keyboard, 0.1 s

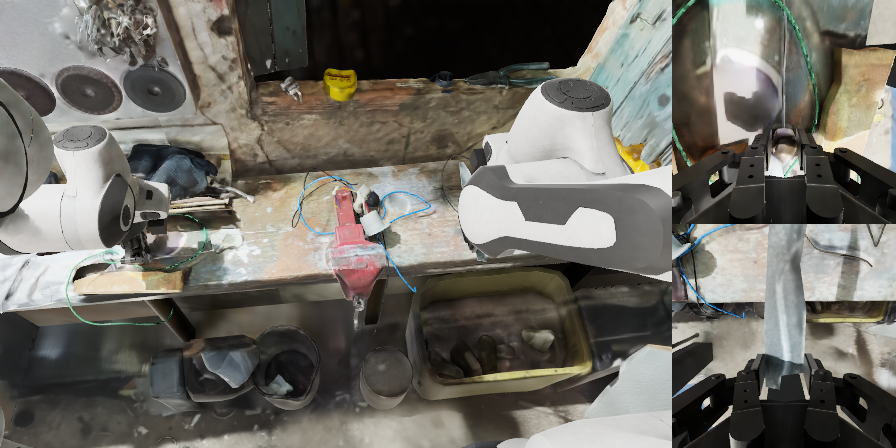R 260 633 376, 2 100 3, 100 -2 9, 35. L -395 769 430, -10 99 -2, 15 0 -99, 23. Camera 799, 0 84 55, 100 0 0

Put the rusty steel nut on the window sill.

R> a13 r4 w5 e1 x34 L> d2 r14 w1 x22
